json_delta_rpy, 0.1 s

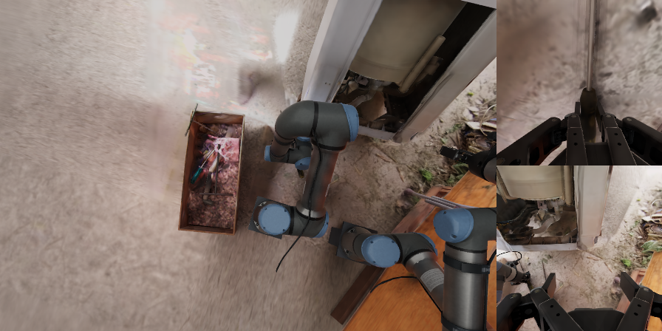R 370 -271 672, 48 -1 -87, 2 -100 2, 87. L 349 116 20, -22 -14 -97, 54 -84 0, 23. Camera 10 325 1456, 16 4 -99, 28 -96 1

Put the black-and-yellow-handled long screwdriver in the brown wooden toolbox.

{"left": {"position": {"x": -1.3, "y": -0.1, "z": 2.1}, "grip": 0.00}}
